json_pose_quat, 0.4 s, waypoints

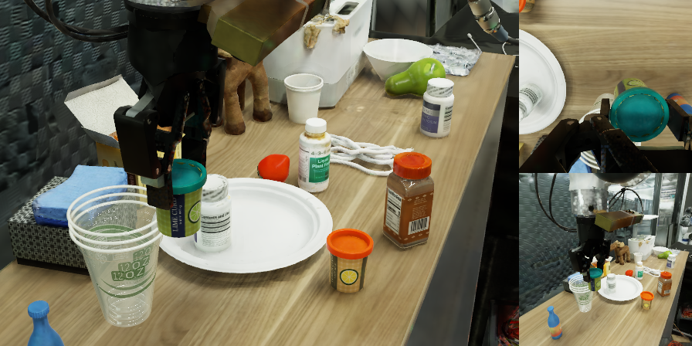R 555 219 188, 4 -1 -100, -12 99 -2, 50. Camera 197 679 504, 45 -76 -47, -86 -51 0
{"arm": {"position": [0.555, 0.219, 0.188], "rotation": [0.019, -0.061, 0.998, -0.008], "gripper": 0.050}}

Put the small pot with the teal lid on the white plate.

{"arm": {"position": [0.570, 0.073, 0.144], "rotation": [0.003, -0.072, 0.997, 0.003], "gripper": 0.010}}
